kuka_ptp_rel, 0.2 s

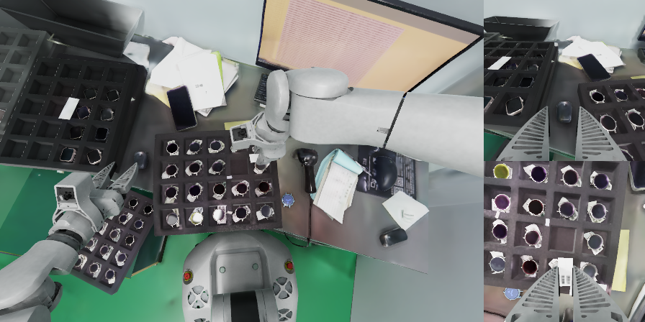R joints 55 -19 -124 -82 49 -42 50, 552 -71 94, 2 4 -100, 100 9 2, 23. L joints 62 16 -17 -138 -10 77 -18, 540 324 104, 76 -8 -64, -11 -99 0, 52. Base. Head -16 52. Camera 354 28 705, 29 -7 -95, -8 -100 5

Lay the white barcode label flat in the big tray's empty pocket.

R: PTP_REL {A1 -2.03, A2 7.96, A3 1.43, A4 7.00, A5 7.65, A6 -5.47, A7 -2.97}
R: GRIP(22.7)
L: GRIP(54.2)
